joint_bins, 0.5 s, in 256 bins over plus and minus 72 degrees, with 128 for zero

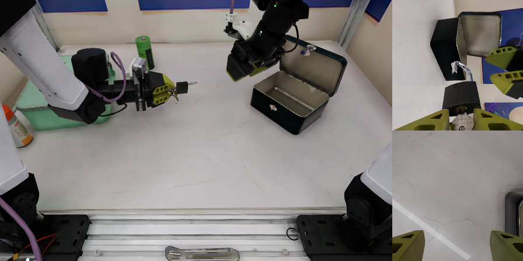R joints 25 95 78 -54 -9 -8, 330 -124 147, 22 28 -94, 58 -81 -11, 47. L joints -16 110 33 65 56 -71, 330 58 110, 28 -95 -14, -9 -17 98, 16. Camera -150 -21 477, 67 2 -74, 1 -100 -3

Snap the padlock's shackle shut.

119 166 156 104 78 49 131 127 129 129 123 128 133 0
